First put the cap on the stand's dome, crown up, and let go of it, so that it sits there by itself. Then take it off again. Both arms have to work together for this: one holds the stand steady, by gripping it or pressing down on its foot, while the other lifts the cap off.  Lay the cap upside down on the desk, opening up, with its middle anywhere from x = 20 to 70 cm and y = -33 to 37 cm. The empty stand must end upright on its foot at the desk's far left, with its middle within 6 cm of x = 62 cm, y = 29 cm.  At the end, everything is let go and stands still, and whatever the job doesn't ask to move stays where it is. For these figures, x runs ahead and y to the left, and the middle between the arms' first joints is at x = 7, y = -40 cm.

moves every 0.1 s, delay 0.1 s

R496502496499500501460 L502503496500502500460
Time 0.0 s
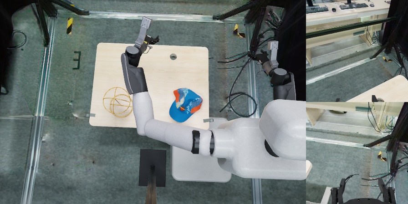C579 R660792385490559580599500512070e666753251 L499756394533558575591502459070e494729265

R492504492498500502460 L504507491500503501460
R482508482495499505460 L507514482499506501460
R475512474492498507461 L510518475498510501462
R468515467490498509472 L513526466497513502474
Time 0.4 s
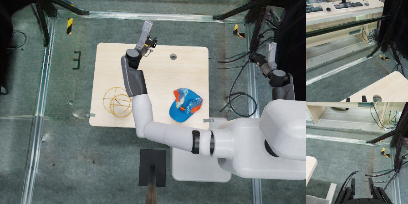C579 R655794380487562577599505513019e665753248 L502760390537558572588503452018e493729262

R464516463489498510489 L516531460498515503491
R462517461489498510500e493501479 L518536455497517503500
R463517460489498510500e495501480 L518537452496517503500
R463518460489498510500 L518537452496517503500
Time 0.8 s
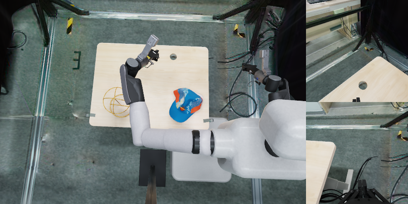C579 R641801365475571566597521513000e660754241 L509771374551561560574505433000e490728253

R463517461489498510500 L518537452497517503500
R462517460489498510500 L518537453497517503500
R463517460489498510500e496499483 L518537452496517503500
R462517460489498511500e499498485 L518537453496517503500
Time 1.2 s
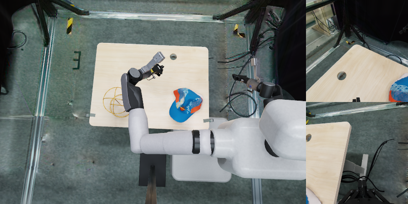C579 R626808349463576554592537511000e656754234 L517785355561565544555505417000e488726246

R465518460489497509500 L517536454497517503500e493490494
R466518461489498509500 L516535457497516502500e493490497
R465516462489498510500 L513534459496514503500
R466516463489498509500e501498491 L513533464497512503500
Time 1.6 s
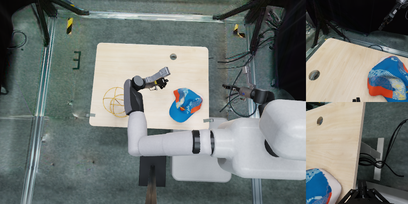C579 R612814334451577541586551507000e654753229 L524799338567569527533504406000e487724244

R468515466490498508500e506499493 L512531469498511502500
R472517466491497507500 L512530471498510501500e501502505
R472516467490498508500 L511528474498510501500e501501507
R474513470491499507500 L508528476498509501500
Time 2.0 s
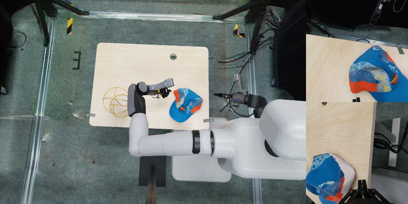C579 R599820321440575528579562502000e654753225 L530811325569571514517502402000e488725244

R476510474493499506500e507499497 L508527478498509501500
R482507481495499505500e514500500 L508523480498507501500
R493509487496498501500 L507518485499506501500e501502505
R497504496 L505512489500504501500e499498505
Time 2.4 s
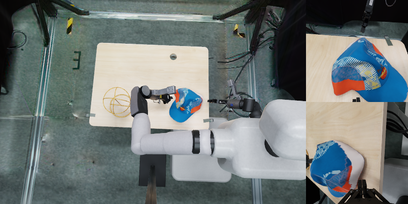C579 R590823311434572521573568496000e655752224 L533821316569573504506501400000e489728246

L502508492499503501500
Re513500503 L500504496
Re513500503 L500502499
R503502500
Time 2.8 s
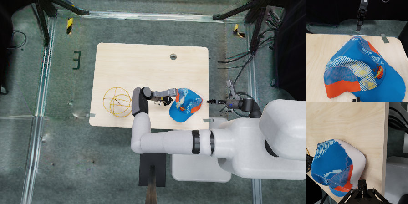C579 R589824311433572520573569496000e657752225 L534824314568573502503500400000e489728248

hold
hold
hold
hold
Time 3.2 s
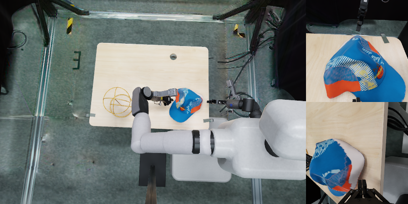C579 R589824311433572519573568496000e657752225 L534824314568573502502500400000e489728248

hold
hold
hold
hold
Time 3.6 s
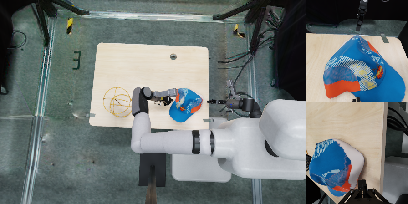C579 R590824311434572519573568496000e658753226 L534824314568573501502500400000e490728248

R499502500 L501501499
R496503500 L504503499
R493504499e509501505 L508505498
R490505500e510501507 L510506497
R492508499 L510506497
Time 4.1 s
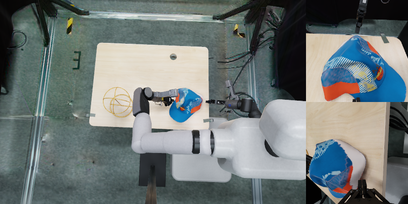C579 R587825311433572520573569496000e659753227 L536826313568573501502500400000e490729248

R491507500 L510507496
R491506500 L510506497
R490504500e504501507 L510505497e500500500
R490502500e506501506 L510503498e499499500
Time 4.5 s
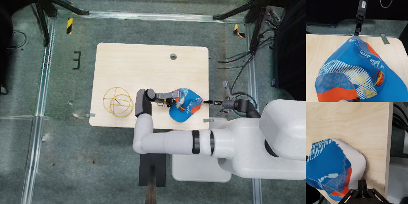C579 R584828311434572520573568496000e660753229 L539828312568573501502500400000e491730247

R493502499 L508501498
R493500499 L508499498
R493499500 L509498498
R496498503 L509498495501500497500
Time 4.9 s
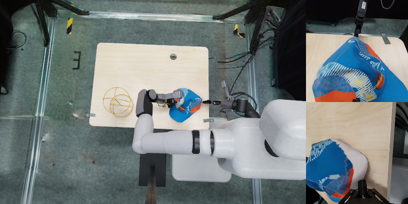C579 R583829311435573520574567496000e661753231 L540829311567574502503500400000e491730247

R499498507e507500509 L509498493501500496500
R501498507e509500509 L508498493500500496500
R503498508 L507498494500499497500
R502498508 L506499494500499497500
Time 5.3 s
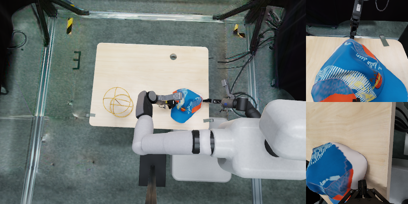C579 R584829313434573520573568496000e663753234 L542829310569572503503501400000e491729246

R501499508 L505499494
R500498508 L506500496499498498500
R499498509 L509500496500497497500
R499498509 L509500496500497497500
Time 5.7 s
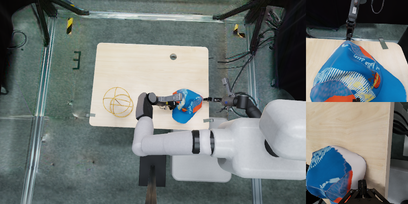C579 R585829316434573519574568496000e663754236 L543828309571570504505501400000e491729245

R500498510e505500509 L510500494500497497500
R501497510e507500510 L510500494500497497500
R501497509 L509500493499497497500
R502498509 L507500493499497497500
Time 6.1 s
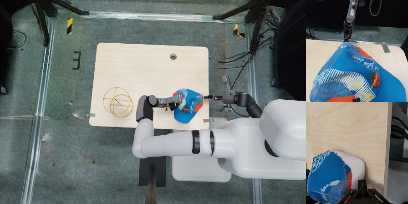C579 R586829319434573519573568496000e664754239 L545828308573568508510501400000e491729242

R502499508 L508500494500497497500
R502499508 L508500495500497497500
R502499509 L509500496500497497500
R500498509 L509500496500497497500
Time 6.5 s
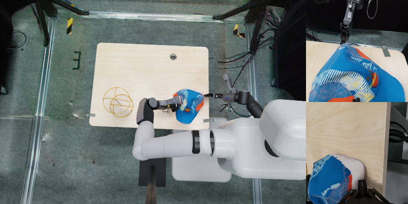C579 R587829322434573519573568496000e665754242 L547828306575565511514501401000e491730240

R499498508 L509500496500497497500
R497498507 L510500497500497497500
R497498508e503499509 L511500497500497497500
R497497508e504499509 L510499496500498497500
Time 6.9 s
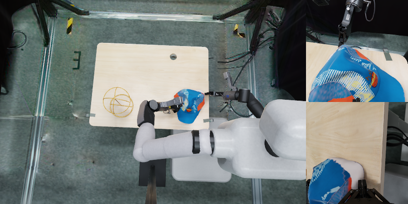C579 R588829326434573519574568496000e665754245 L549828306576563515518501402000e492730238

R499497509 L509499495500498496500
R499497509 L508499495500497496500
R499498507 L506500497500497497500
R497499507 L506501497500497498500
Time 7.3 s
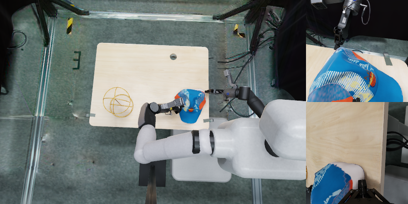C579 R588828329434573520573568496000e665753248 L552827305579559518521501402000e493731237

R496499507 L508500499500496498500
R495498506 L508500498500496498500
R495498506 L509500498500497497500
R495498506 L511499500500497497500
